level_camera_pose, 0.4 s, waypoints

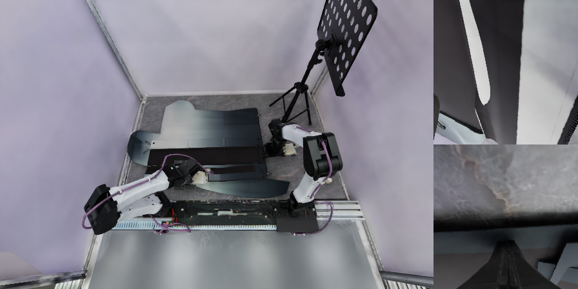R 224 923 443, -7 99 -7, 3 -7 -100, 0. L -213 884 344, -4 88 47, -1 47 -88, 86. Camera 944, -3 87 50, 100 3 0
R556731361493599493503493400000 L447721336496588547499547412086

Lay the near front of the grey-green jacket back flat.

R556734360494599492504492400000 L448711346500592539497539408058
